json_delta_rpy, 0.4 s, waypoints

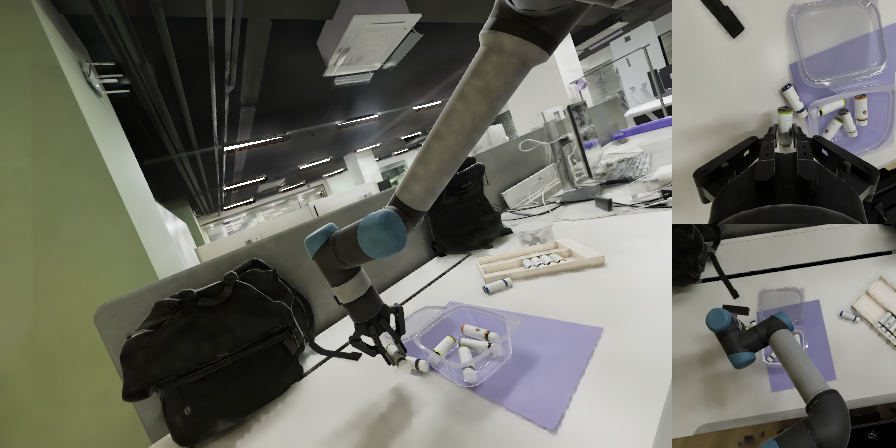R 566 316 79, -6 -17 -98, -31 -93 18, 22. Camera 148 548 404, 89 -46 -6, -45 -81 -37

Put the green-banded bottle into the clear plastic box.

{"arm": {"position": {"x": 1.6, "y": 1.6, "z": 25.5}, "rotation": {"roll": 0.2, "pitch": -0.3, "yaw": 0.0}, "grip": 0.00}}
